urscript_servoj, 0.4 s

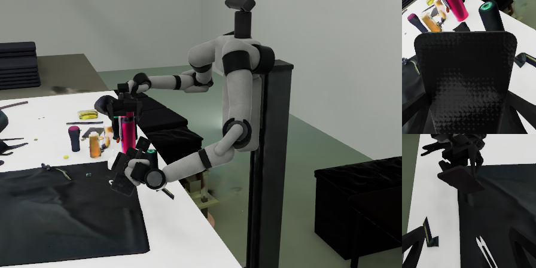R joints 21 56 22 -133 31 18 -71, 438 -163 262, 19 89 -42, 98 -21 -2, 89. L joints -13 32 -24 -76 4 -46 -76, 464 50 157, -15 -91 -39, -84 32 -44, 78. Torso joints 700. Base. Camera 740 1527 824, -32 -88 -34, -94 34 0
servoj([0.3735, 0.9763, 0.3898, -2.3153, 0.5476, 0.3178, -1.2416]) # right
rq_move(2) # right
servoj([-0.2308, 0.5516, -0.4193, -1.3308, 0.0663, -0.8092, -1.3214]) # left
rq_move(33) # left
set_torso([0.700])
set_base([0.000, 0.000, 0.0000])

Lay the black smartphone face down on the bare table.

servoj([0.1897, 0.9456, 0.0939, -2.2842, 0.4263, 0.2803, -1.2531]) # right
servoj([-0.1033, 0.6351, -0.4148, -1.3937, 0.3574, -0.8093, -1.3102]) # left
rq_move(73) # left
